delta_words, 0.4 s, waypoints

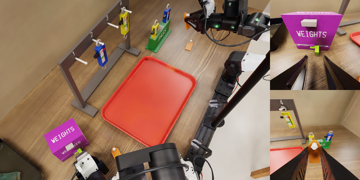R 223 548 672, -74 34 58, 61 -1 79, 29. L -189 758 151, -58 42 69, 76 -1 65, 39. Camera 794, 0 86 51, 100 0 0

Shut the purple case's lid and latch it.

R right 0 tipaway 0 close 10 L right 8 down 3 away 8 cw 2 open 26
